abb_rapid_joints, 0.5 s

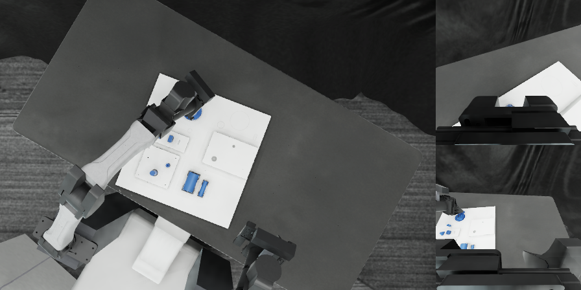R joints 1 73 73 -42 0 -1, 337 -246 227, 74 1 -67, 2 -100 1, 74. L joints -14 139 115 -22 6 6, 584 86 33, 64 -27 -71, -39 -92 0, 12. Camera 442 -57 1194, 4 2 -100, 47 -88 0
T_ROB_R: MoveAbsJ [0.7,72.8,72.6,-42.1,0.0,-0.8], vmax, fine, tool0;
T_ROB_R: g_MoveTo 74.0;
T_ROB_L: MoveAbsJ [-14.4,139.5,115.1,-21.5,6.0,6.2], vmax, fine, tool0;
T_ROB_L: g_MoveTo 12.4;

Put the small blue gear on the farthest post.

T_ROB_L: MoveAbsJ [-14.4,139.9,115.9,-22.0,6.1,6.2], vmax, fine, tool0;
T_ROB_L: g_MoveTo 31.2;
